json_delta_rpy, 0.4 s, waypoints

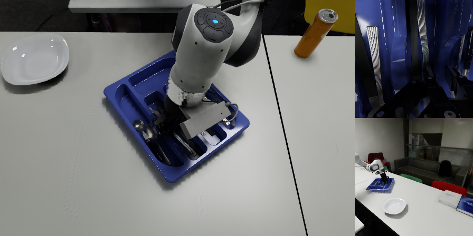R 680 87 24, 14 -25 -96, 58 -76 29, 22. Camera 937 108 610, -45 1 -89, 1 100 1

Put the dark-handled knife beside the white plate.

{"arm": {"position": {"x": 3.7, "y": 3.3, "z": -4.0}, "rotation": {"roll": 1.1, "pitch": -1.9, "yaw": -0.2}}}
